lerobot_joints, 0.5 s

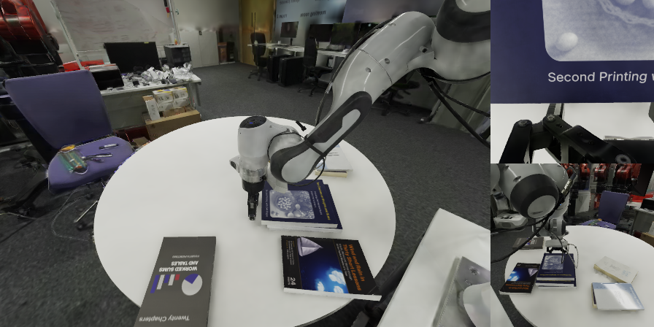R joints -30 55 45 -109 -60 138 6, 581 154 8, 0 0 -100, -70 71 0, 87. Camera 228 464 562, 63 -50 -60, -64 -77 -3
{"j1.pos": -29.9, "j2.pos": 55.4, "j3.pos": 45.4, "j4.pos": -108.5, "j5.pos": -59.6, "j6.pos": 137.8, "j7.pos": 6.2, "grip.pos": 100}

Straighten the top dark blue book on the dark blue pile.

{"j1.pos": -34.3, "j2.pos": 51.3, "j3.pos": 45.8, "j4.pos": -115.6, "j5.pos": -60.1, "j6.pos": 137.3, "j7.pos": 6.3, "grip.pos": 100}
